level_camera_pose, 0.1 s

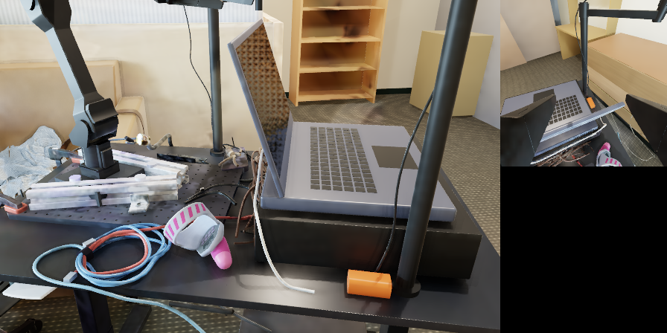R -27 31 657, 79 43 -43, -48 1 -87, 86. Camera 459, 0 43 91, 100 0 0
R493508414579543457452501413086

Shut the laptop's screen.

R492509416581542459454501411086
